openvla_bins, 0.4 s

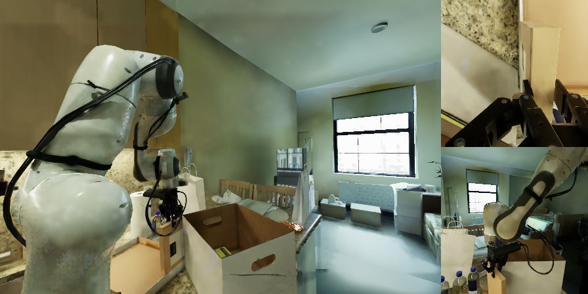R -227 356 818, 6 100 -2, -87 6 48, 29. Camera 574, -2 -100 0

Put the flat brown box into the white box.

128 128 128 128 128 128 0
